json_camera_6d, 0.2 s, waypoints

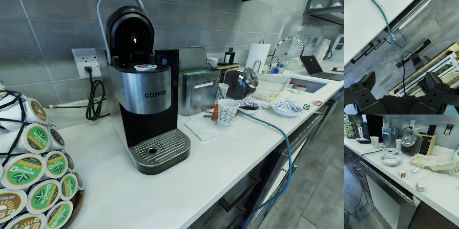R 527 -141 311, 0 89 45, 100 4 -8, 85. Camera 353, 0 -88 -48
{"arm": {"position": [0.527, -0.141, 0.311], "rotation": [0.093, -0.449, 0.889, 0.996, 0.039, -0.085], "gripper": 0.085}}

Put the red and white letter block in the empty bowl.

{"arm": {"position": [0.557, -0.171, 0.422], "rotation": [0.000, -0.453, 0.891, 1.000, 0.002, 0.001], "gripper": 0.085}}
